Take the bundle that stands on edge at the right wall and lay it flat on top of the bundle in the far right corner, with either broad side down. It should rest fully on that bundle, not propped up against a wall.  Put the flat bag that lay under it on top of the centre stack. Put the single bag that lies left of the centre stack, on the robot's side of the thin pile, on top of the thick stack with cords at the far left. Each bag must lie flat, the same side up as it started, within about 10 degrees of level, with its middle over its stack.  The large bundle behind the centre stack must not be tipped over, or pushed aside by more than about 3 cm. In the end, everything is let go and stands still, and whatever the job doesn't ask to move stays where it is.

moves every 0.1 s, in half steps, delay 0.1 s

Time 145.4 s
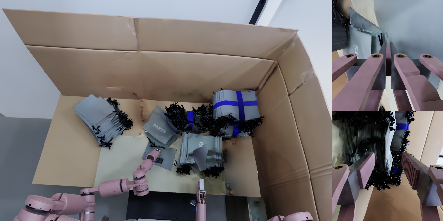C563 R550785289509505599499400505041e599752215 L494807333525582552466558426000e415753266

L500528500
L498520500
L498512498e511504475
L500506500e513504475
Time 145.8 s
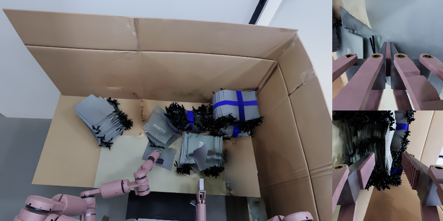C563 R550785289509505599499400505041e599752215 L495812333525582552466558426000e415754263

L498504498
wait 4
L500500500
L500502500
L500504500
L500504500
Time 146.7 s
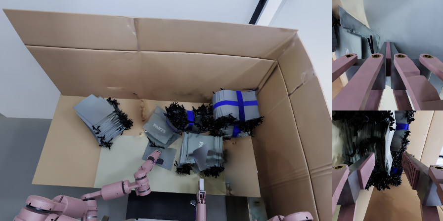C563 R550785289509505599499400505041e599752215 L495813333525582552466558426000e417754261

L500504500
L500504500
hold
L495502488
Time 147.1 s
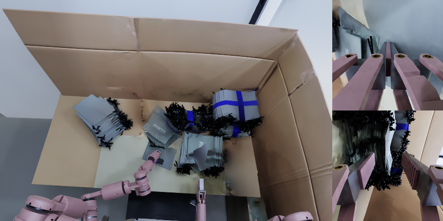C563 R550785289509505599499400505041e599752215 L495813333525582552466558426000e416754260

L489502479
L487504475
L489504475e498508462
L489504475e500508458
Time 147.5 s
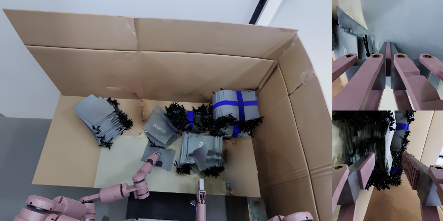C563 R550785289509505599499400505041e599752215 L493813329525581553466558426000e415755257

L487506473
L489504473
L493502482
L491502482e502502470
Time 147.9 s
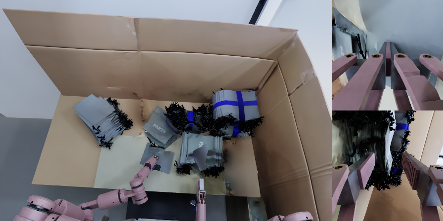C563 R550785289509505599499400505041e599752215 L491813324525581553467558426000e413757250

L489502477e500502460
L489504473
L489502473
L487502473
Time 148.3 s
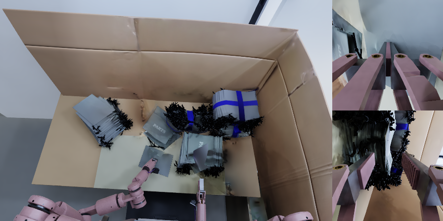C563 R550785289509505599499400505041e599752215 L489813320525581553467559426000e412757244

L487504473e498500460
L489504473e500498456
L493504480
L493504482
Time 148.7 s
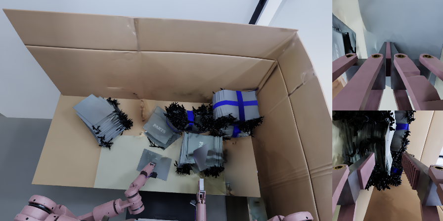C563 R550785289509505599499400505041e599752215 L486813315525581553466559426000e411757237

L489502477
L487502473e498496460
L489502475e500494456
L489504473
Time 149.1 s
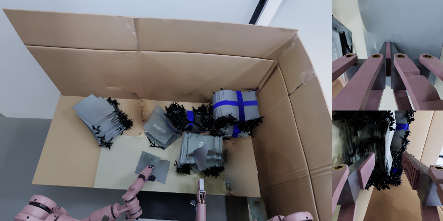C563 R550785289509505599499400505041e599752215 L484813310525581553466559427000e409757231

L489504473
L489504473
L491502482e502492468
L491502482e506490462
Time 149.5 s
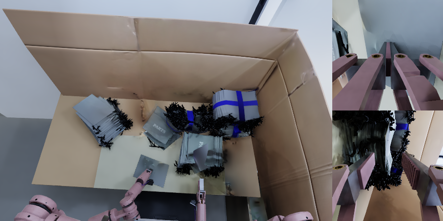C563 R550785289509505599499400505041e599752215 L482813305526581553466559427000e407756225

L489504475
L488504471
L487504473
L487504473e496488462
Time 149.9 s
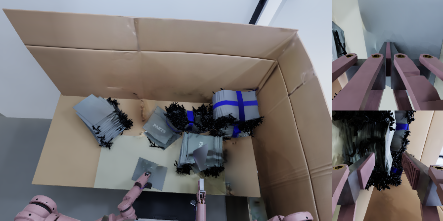C563 R550785289509505599499400505041e599752215 L480813301525581553467559426000e406754219

L489502473e500484456
L488504471
L491504480
L491502482
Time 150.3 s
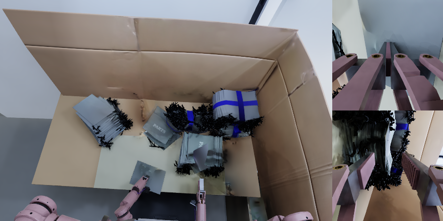C563 R550785289509505599499400505041e599752215 L477813296525581553467559426000e405752212

L491502478e502484466
L491504478e504482462
L489504479
L491504480
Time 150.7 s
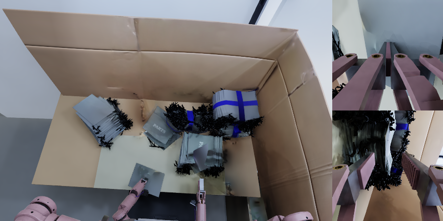C563 R550785289509505599499400505041e599752215 L475813292525581553466559427000e404749206

L493502482
L493502484e505484472
L493504484e508482470
L493504484
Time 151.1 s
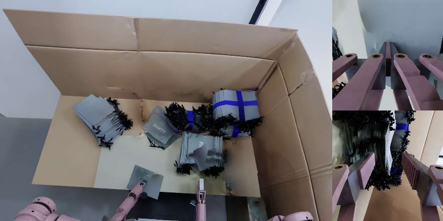C563 R550785289509505599499400505041e599752215 L474813289525581553466559427000e403747202

L495502488
L495504488
L495502488
L495502490e509486480
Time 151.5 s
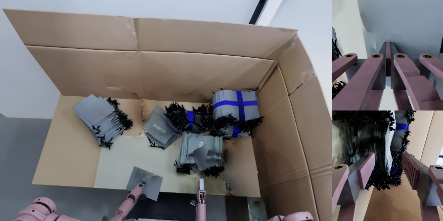C563 R550785289509505599499400505041e599752215 L473813287525581553466559427000e403746200

L496504492e511484479
L496504492
L498490496
L500478496
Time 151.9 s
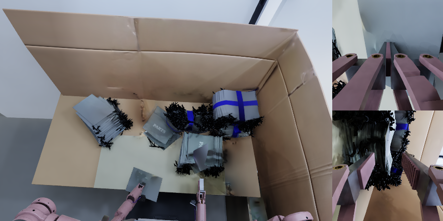C563 R550785289509505599499400505041e599752215 L472813286525581553466559427000e404744197

L502484498
L502498500
L500504500
hold
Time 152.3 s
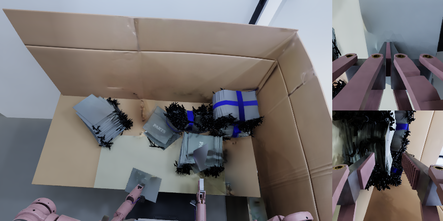C563 R550785289509505599499400505041e599752215 L472812285525582552466558426000e404743195

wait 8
L502492492502498500540
L503482484504498498540
L512474453516494493532
L518468429526490491512
L521490401533490488500e456460458
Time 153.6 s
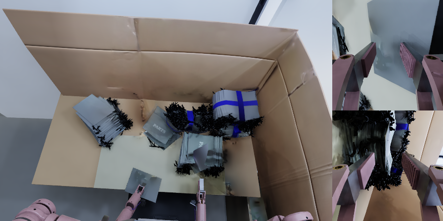C563 R550785289509505599499400505041e599752215 L473808281525577559472564428038e402739191

L517498401547488486500e466496498
L516522419551494483500
L517532443555500481500
L520538491543504484500
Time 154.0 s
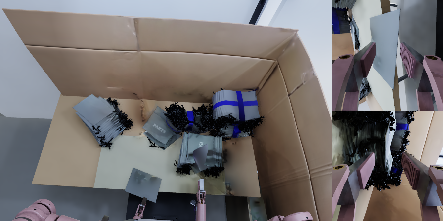C563 R550785289509505599499400505041e599752215 L475809262525551582485586451039e397739191

L522538531528504493500e559542565
L519518551518500495500e546524544
L518508545508500498500
L510506532
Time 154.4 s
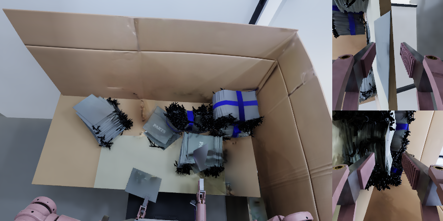C563 R550785289509505599499400505041e599752215 L479815268529532590490595469039e406748204

L505502516
L500500506
hold
hold
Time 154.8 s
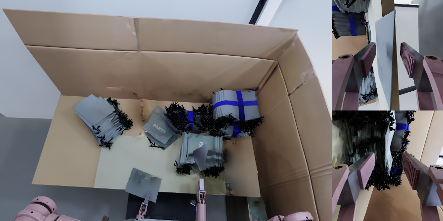C563 R550785289509505599499400505041e599752215 L480815271529531590491595470039e407749206

hold
L500500500502500500461
L500500500502500500461
L502500502500500500474
L500500500500500500493
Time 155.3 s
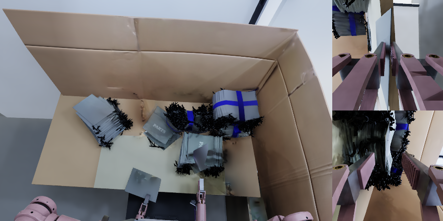C563 R550785289509505599499400505041e599752215 L480815271529531591490595471007e407749207

L498500500500500500494
L500502500500500500494
L500496500
L500490500
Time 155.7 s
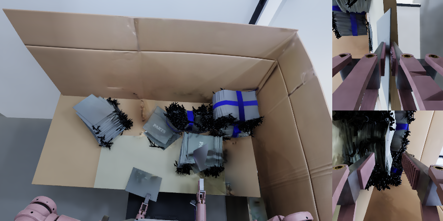C563 R550785289509505599499400505041e599752215 L480814271529530591491595471007e407749207

L500474500502500500494
L500458502504500498495
L500446502508500498500
L498440504510500497500
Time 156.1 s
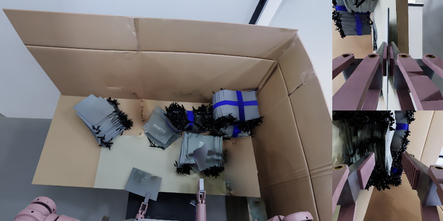C563 R550785289509505599499400505041e599752215 L480808272529528592492596473002e404748204

L500458502506500498500
L500474500504500498500
L500486500
hold
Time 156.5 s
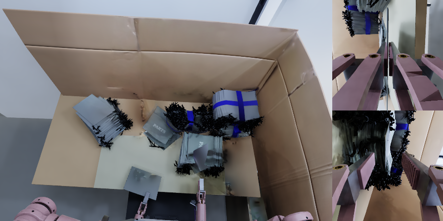C563 R550785289509505599499400505041e599752215 L480800273529524593493597477002e402746201

hold
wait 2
L491492515502498500499
L481484527502496500499
L461464554506490500499
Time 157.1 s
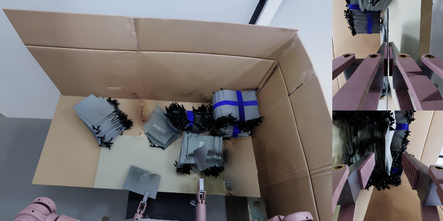C563 R550785289509505599499400505041e599752215 L479798275528522593494597478002e400746201

L444448579510484499499
L435440594510482497499
L427434602512482497499
L426434608512480497499
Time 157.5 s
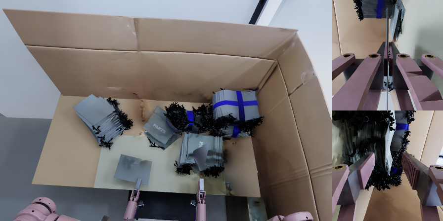C563 R550785289509505599499400505041e599752215 L467786292518516597497599485002e395747202

L426438610512480497499e491508515
L426456612510482499499
L426470616506482500499
L426480622506482500499
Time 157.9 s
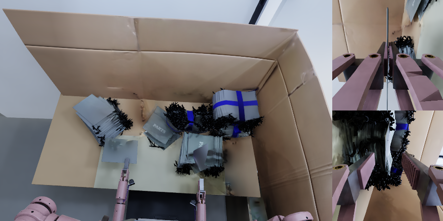C563 R550785289509505599499400505041e599752215 L450776316504509600500600491002e392749207

L426488624506482500499e494530576
L426492624504484500499e493530587
L430490626506484502499
L432494622506484500499
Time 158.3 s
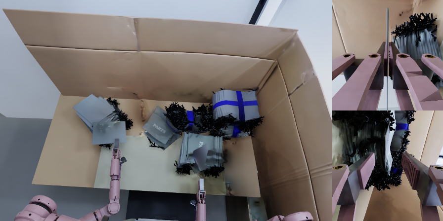C563 R550785289509505599499400505041e599752215 L434774343491506599500600494002e392754222

L440498615504488500499
L453510595502492502499
L472520576502494500499e496504578
L485522553e495502564
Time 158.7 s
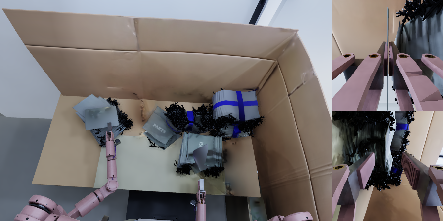C563 R550785289509505599499400505041e599752215 L422776365482504598501600496002e393757237

L496524532
L497518516
L500508504
hold
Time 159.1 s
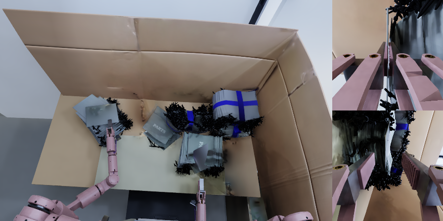C563 R550785289509505599499400505041e599752215 L421781371482504598501600496002e393757246

hold
hold
hold
L500500500500500500535
L500500500500500500535
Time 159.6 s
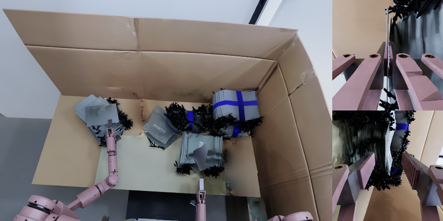C563 R550785289509505599499400505041e599752215 L421781371482504598501600496005e393757246

L500500500500500500526
L500500500500500500508
hold
hold
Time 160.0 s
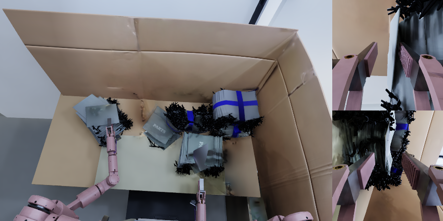C563 R550785289509505599499400505041e599752215 L421780371482503598501600497034e393757246

hold
L502502494
L503502488
L506502470
L508504454
L509502443
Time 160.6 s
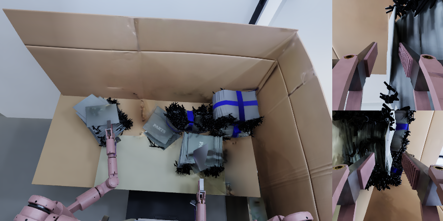C563 R550785289509505599499400505041e599752215 L421781367481503598500600497034e392757243

L511500439
L508500454
L506500470
L503500486
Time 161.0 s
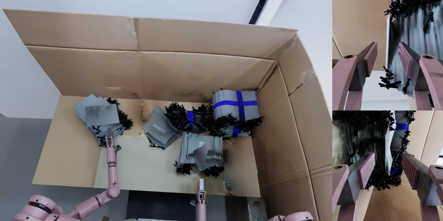C563 R550785289509505599499400505041e599752215 L423782356481504598500600496034e392757235

hold
hold
hold
hold
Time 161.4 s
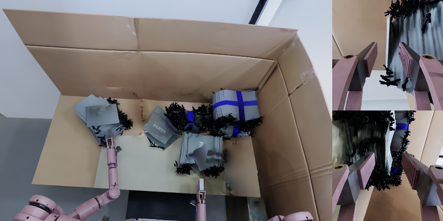C563 R550785289509505599499400505041e599752215 L423782355481504598500600496034e392757234

hold
hold
hold
hold
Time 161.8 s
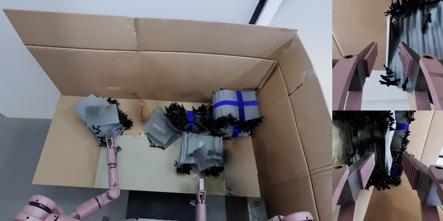C563 R550785289509505599499400505041e599752215 L423782355481504598500600496034e392757234

hold
hold
hold
hold
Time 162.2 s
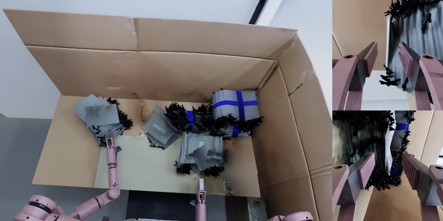C563 R550785289509505599499400505041e599752215 L423782355481504598500600496034e392757234

hold
hold
hold
hold
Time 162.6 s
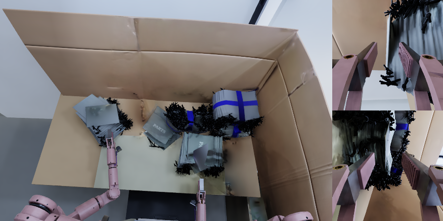C563 R550785289509505599499400505041e599752215 L423782355481504598500600496034e392757234

done
